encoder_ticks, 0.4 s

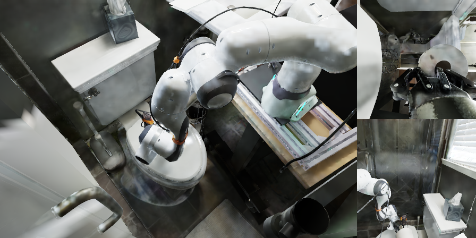R joints -15 88 -3 -75 -50 87 -102, 281 -315 226, -81 -58 -8, -7 -3 100, 42. Camera 601 274 1161, -26 -46 -85, -87 48 0
1881,3047,2016,1189,1481,3038,890,42

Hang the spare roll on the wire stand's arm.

1881,3038,2009,1156,1465,3058,899,5
